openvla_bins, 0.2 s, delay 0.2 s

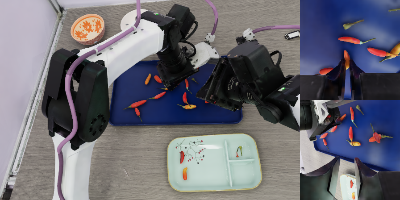R 138 -13 678, -34 -18 92, 87 31 38, 27. L 65 -43 797, 35 39 85, 29 82 -49, 8. Camera 704, -20 -45 -87

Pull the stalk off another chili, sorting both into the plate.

128 128 128 128 128 128 83 126 124 119 120 128 115 14
